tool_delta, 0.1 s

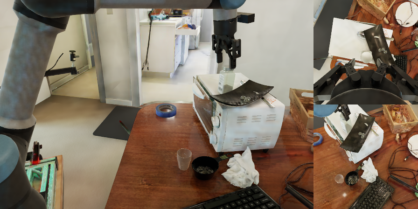R 248 219 759, 16 98 5, 30 0 -95, 74. Camera 542, 0 45 89, 100 1 0

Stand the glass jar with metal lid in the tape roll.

R504500544500500500500
